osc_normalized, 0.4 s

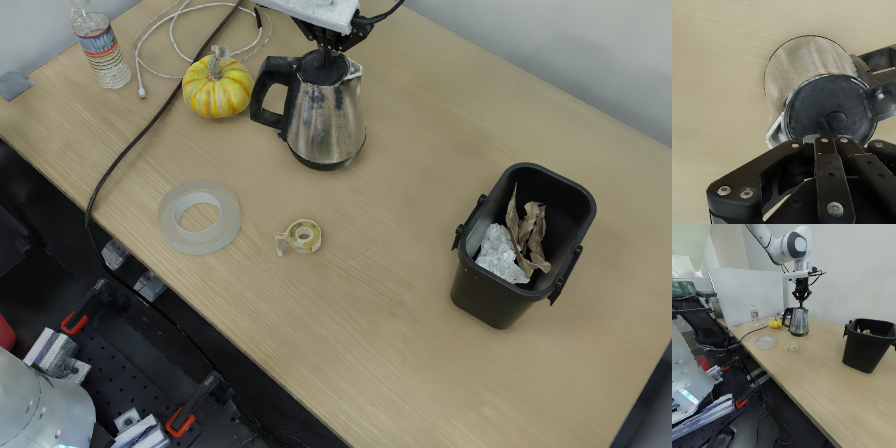R 619 -12 200, 0 0 -100, -20 98 0, 0. Camera 122 -419 805, 40 32 -86, 62 -78 0

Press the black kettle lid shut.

[0.004, -0.003, -0.027, 0.000, 0.000, 0.000, 1.00]
